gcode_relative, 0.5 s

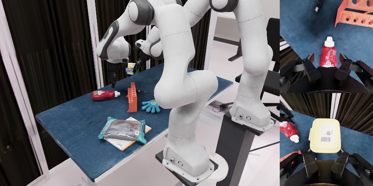R 626 17 139, 42 21 -88, 44 -90 0, 65. L 627 212 94, 8 11 -99, -91 40 -3, 72. Camera -463 809 735, 69 -52 -50, -60 -80 0

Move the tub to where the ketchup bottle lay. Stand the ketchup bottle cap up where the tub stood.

T1 G91 G1 X0.0 Y0.0 Z0.0 A0.0 B0.0 C0.0 S25.2
T2 G91 G1 X0.3 Y4.4 Z-8.8 A4.9 B-0.8 C0.1 S84.8
